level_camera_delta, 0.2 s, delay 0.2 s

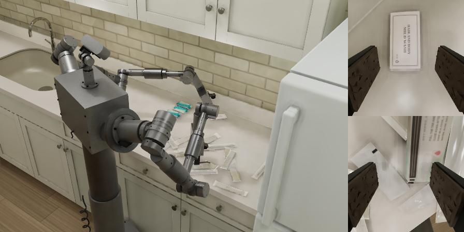R 108 1235 1437, -1 100 0, 8 0 -100, 51. L 218 1206 1835, 46 88 9, 17 1 -99, 55. Camera 1275, 0 56 83, 100 0 0

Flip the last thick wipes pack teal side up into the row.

R500505500500500500499 L497506501499499500499
